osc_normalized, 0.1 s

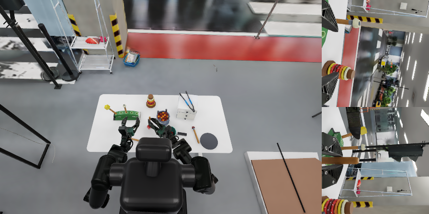R 480 47 177, 71 71 0, 71 -71 -5, 13. L 502 185 188, 99 -8 -9, -6 -98 18, 77. Camera -169 -22 1339, 55 -1 -83, 1 -100 2

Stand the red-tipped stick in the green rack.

[0.035, -0.011, 0.025, 0.079, 0.072, -0.028, 1.00, -0.035, -0.030, 0.023, -0.090, 0.025, -0.031, -0.15]
